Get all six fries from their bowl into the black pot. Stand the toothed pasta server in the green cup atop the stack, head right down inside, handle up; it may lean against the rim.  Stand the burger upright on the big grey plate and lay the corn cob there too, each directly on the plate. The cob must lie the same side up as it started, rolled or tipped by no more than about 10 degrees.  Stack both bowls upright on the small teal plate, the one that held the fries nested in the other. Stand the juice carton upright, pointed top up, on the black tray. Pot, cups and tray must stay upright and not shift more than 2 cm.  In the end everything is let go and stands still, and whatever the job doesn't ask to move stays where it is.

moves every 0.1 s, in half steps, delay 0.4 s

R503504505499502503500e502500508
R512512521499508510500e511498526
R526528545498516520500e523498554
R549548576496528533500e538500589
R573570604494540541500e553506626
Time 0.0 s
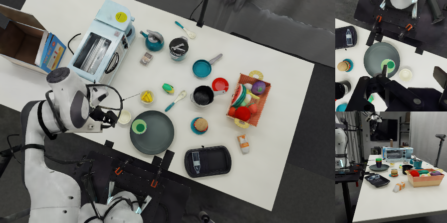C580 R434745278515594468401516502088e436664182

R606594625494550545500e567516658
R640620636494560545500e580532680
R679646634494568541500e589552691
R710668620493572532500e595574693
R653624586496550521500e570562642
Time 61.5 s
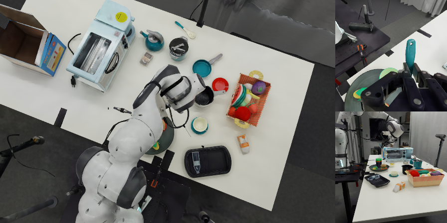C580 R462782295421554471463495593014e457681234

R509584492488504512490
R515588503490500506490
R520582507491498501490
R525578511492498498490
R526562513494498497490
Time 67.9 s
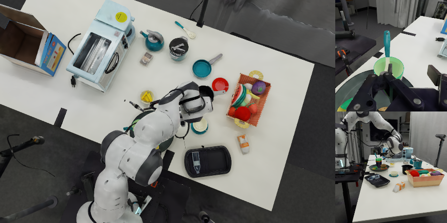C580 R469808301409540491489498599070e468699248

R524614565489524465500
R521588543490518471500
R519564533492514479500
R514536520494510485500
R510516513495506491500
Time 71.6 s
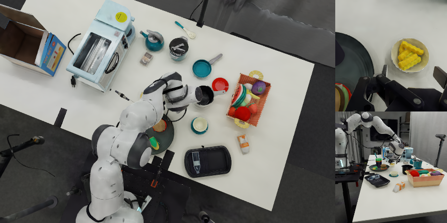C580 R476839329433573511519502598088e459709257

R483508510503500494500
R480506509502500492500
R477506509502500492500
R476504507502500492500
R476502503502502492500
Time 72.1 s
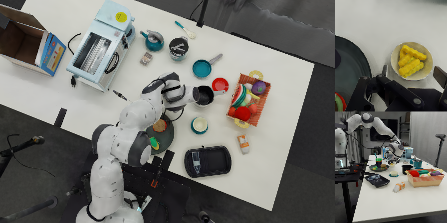C580 R471841330431572511518502598088e458710258

R479500501500502493500
R482498497500502493500
R486498496500504493500
R491496496500504493500
R494496494500504493500
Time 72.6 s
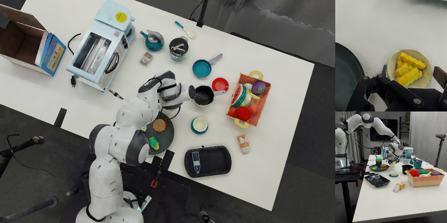C580 R467841332432572511517501599088e456710259

R496496493500504493500
R498496492499504494500
R498498492499504494500
R498498492499504494500
R497496495500504496500
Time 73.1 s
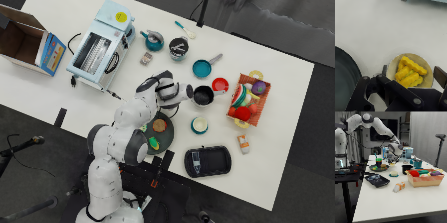C580 R465841333432572511516501599088e455710259

R495496496
R498496497
hold
hold
R502502503
R502502503
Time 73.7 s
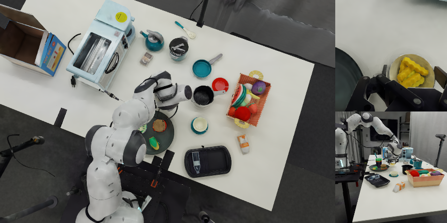C580 R464841332434574511518501598088e454708258

R502502503
R502502503
R502502503
R502502503
R502502503
R502502503
R502502503
R502502503
R502504503
R503504501
R503504501
R502504499
R500504500
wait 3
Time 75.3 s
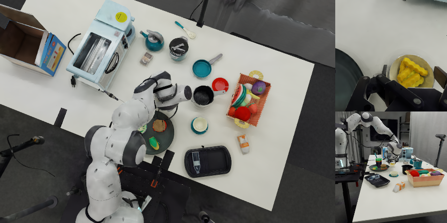C580 R465840332434574512518500598088e454707257

hold
hold
hold
R500498500500500500460
R499498498500500500460
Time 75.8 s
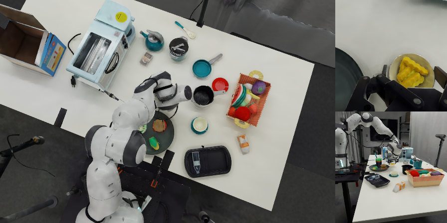C580 R465841332434574512518500598088e454708258

R499498498500500500460
R499498498500500500460
R499498498500500500460
R499498498500500500460
hold
hold
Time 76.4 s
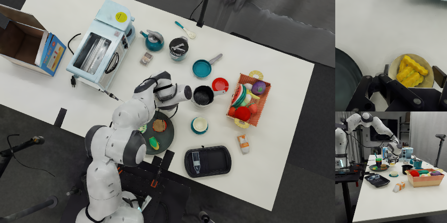C580 R465841332434574512518500598082e454708258

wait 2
R501476497
R503452498
R532420495499504498490
R562394491497506495490
R603386481497510490490
R626390474496512489490
R642406470493514488490
R650420467493516488490
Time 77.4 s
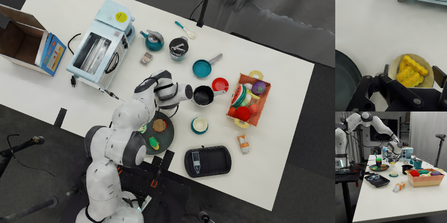C580 R467837334435574514520500598082e454706256

R655434471491516489490
R656442478490514487490
R658450481490514487490
R663456485490514487490
R666474486489514486490
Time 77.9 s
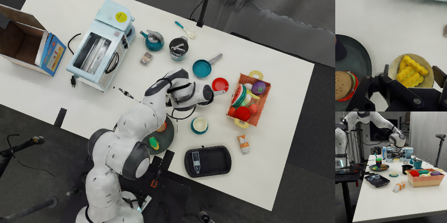C580 R493819332442579520530498595082e459698251

R670490486486512485490
R661512489485510486490
R648526492486510488490
R625538496485508490490
R606542495485506490490
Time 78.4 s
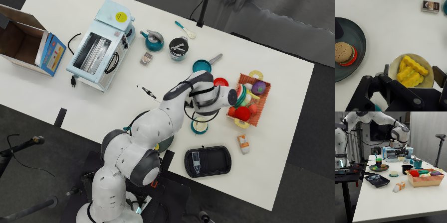C580 R523809329451583526543497590082e469700248

R579536500488502491490
R559528502489500493490
R535518505491498496490
R519508505494496497490
R511504503495496499490
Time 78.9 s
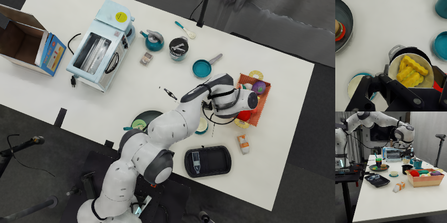C580 R548812326459587527551498586082e480709249

R507502500495496499490
R506500499495496499490
R505502497495498499490
R505502497495498499490
R504504495
